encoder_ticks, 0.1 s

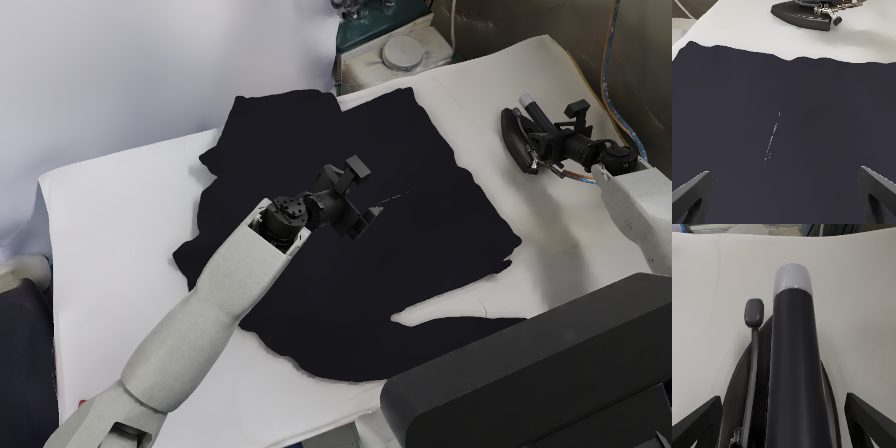R joints 16 -46 -10 85 -42 -21 13, 558 -594 84, 84 4 -54, 3 -100 -3, 74. L joints 36 40 -59 -112 39 40 20, 499 -73 229, 23 -79 -57, -96 -28 0, 89. Camera 174 107 992, 35 -14 -93, -36 -93 0
2227,1527,1929,3021,1567,1807,2197,74,2461,2499,1381,772,2494,2504,2275,89

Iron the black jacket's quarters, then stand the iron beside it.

2250,1524,1904,3051,1561,1793,2188,75,2461,2499,1381,772,2494,2504,2275,90
